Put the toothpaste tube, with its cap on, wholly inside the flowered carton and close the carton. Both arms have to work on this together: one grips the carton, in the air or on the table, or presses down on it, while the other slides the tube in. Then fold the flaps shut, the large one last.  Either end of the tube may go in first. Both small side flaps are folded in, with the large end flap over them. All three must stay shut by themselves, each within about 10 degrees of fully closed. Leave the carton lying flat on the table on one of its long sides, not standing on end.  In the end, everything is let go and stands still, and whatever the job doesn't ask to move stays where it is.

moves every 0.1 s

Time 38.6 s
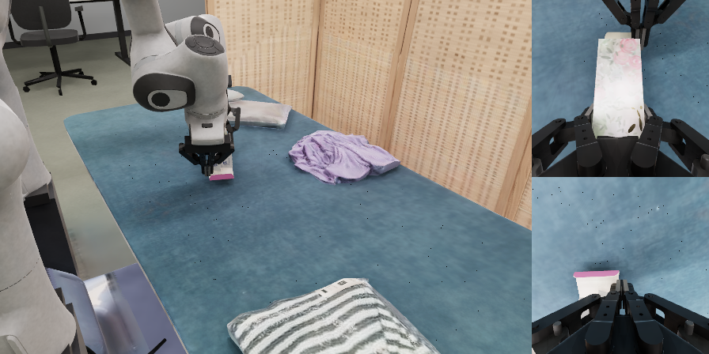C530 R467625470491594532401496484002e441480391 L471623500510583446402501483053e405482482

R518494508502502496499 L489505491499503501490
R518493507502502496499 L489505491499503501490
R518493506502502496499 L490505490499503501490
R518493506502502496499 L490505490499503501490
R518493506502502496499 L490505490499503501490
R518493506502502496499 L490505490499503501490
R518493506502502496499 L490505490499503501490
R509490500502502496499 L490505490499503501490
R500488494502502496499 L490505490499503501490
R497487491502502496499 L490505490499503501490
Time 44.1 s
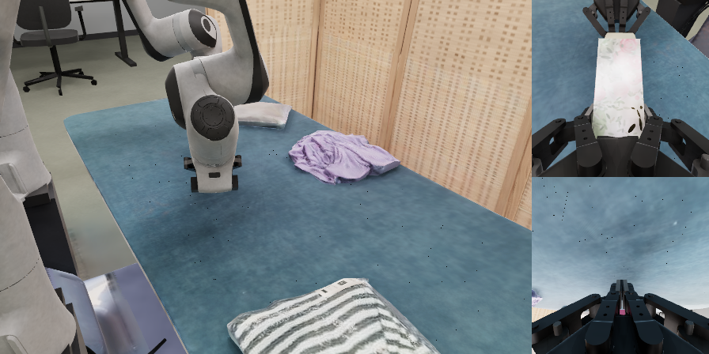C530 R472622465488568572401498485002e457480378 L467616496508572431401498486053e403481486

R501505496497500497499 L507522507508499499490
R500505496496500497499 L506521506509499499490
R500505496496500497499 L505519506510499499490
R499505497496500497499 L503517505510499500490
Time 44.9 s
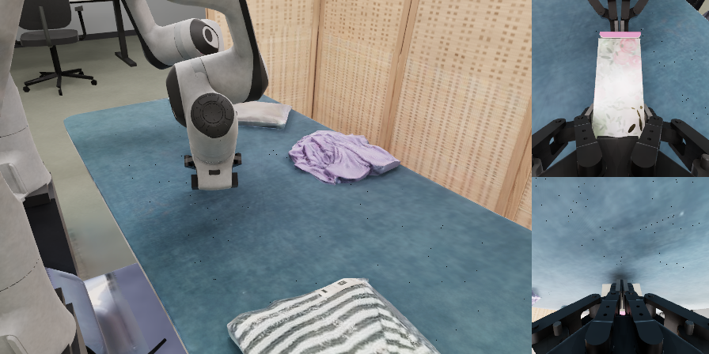C530 R471623468488568572401498485002e458481379 L468624496507580440401500487053e405482483

R499505499495500497499 L500511506506498501490
R499506500495500497499 L501511506506498501490
R499506501496501498499 L501511506505498501490
R498506503497501498499 L501512506505498501490
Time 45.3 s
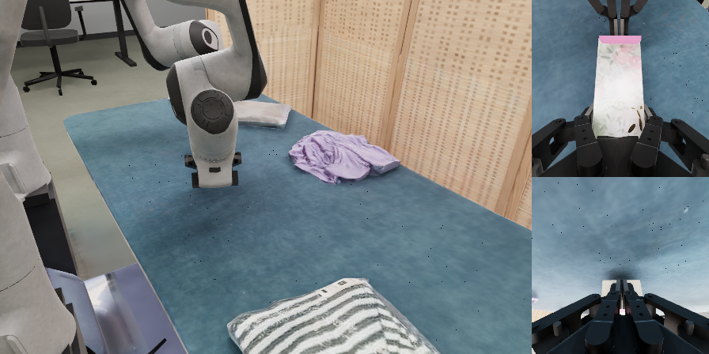C530 R471624469488570571401499485002e458482381 L468625497508582443401500487053e405482483

R498504502498501498499 L501511504504498501490
R498504504 L501511503503498501490
R498504505 L501511502503498501490
R498503505 L501511501503498501490
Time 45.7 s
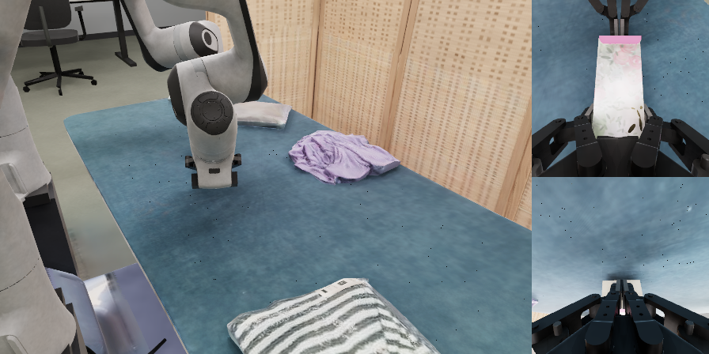C530 R471625470489570570401498486002e459483382 L468626498508582444401500487053e406483483

R498502505 L501510501
R498500504 L502509500
R498499503 L502508499
R498498502 L502507498
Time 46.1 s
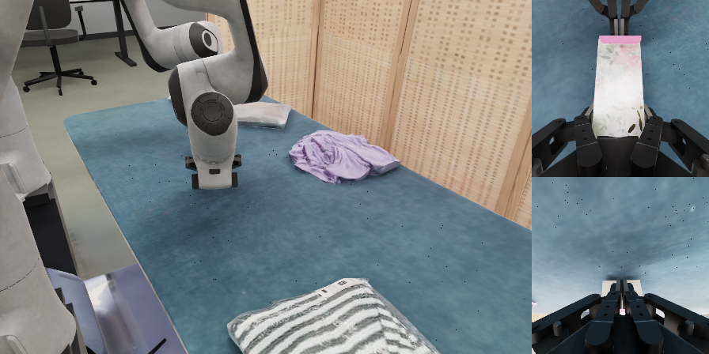C530 R471626470489571570401498486002e459484382 L468627498508583444401500486053e406483483

R498498502 L502507498
R497498502 L502507498
R497498502 L502506498
R498497503 L502506499
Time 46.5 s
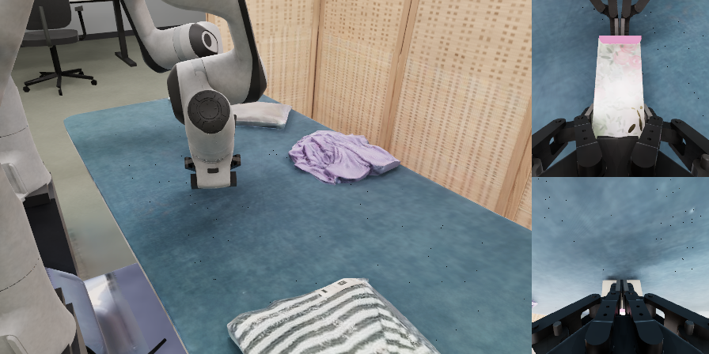C530 R471626470490572569401500486002e459484383 L468627498508583445401500486053e406483483

R498497503 L502505499
R498497503 L502505499
R500496499 L502505499
R502496496 L502505499
R503495495 L502505499
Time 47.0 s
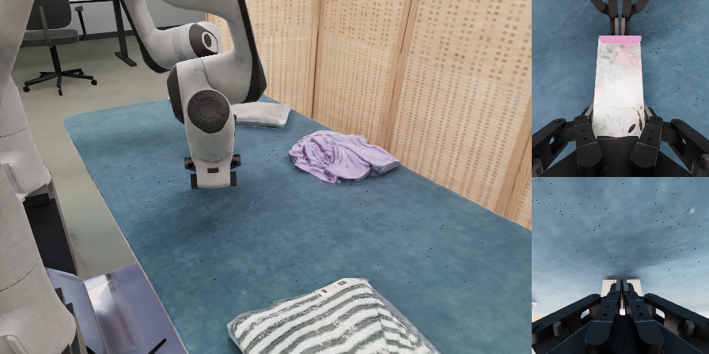C530 R471626470490572569401500486002e459484383 L468627498508583445401500486053e406483483

R503495493 L502505499
R503495495 L502504499
R503494496 L502503499
R503494499 L501503499
R503494501 L501503499
R502494504 L501503499
R502494507 L501503499
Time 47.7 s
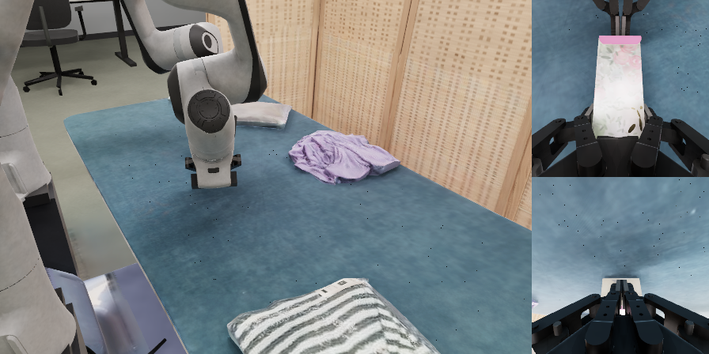C530 R472626470491572569401500486002e459484383 L468628498508584446401500485053e406483483

R501494510 L501503499
R500494511 L501503499
R500494511 L500503499
R500494510 L500503499
